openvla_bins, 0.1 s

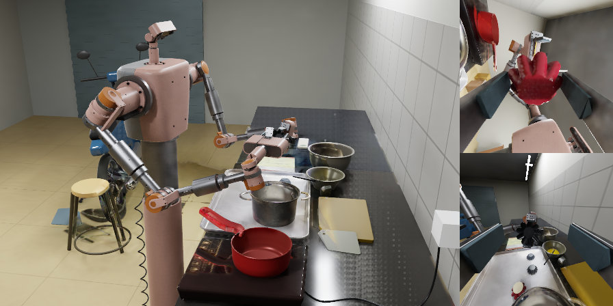R 175 -67 1747, 39 -36 85, 92 14 -36, 78. L 198 -62 1860, -33 5 -94, 25 -96 -14, 63. Camera 874, 0 -94 -34

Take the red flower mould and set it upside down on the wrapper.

128 127 125 128 128 128 254 128 128 128 128 128 128 199
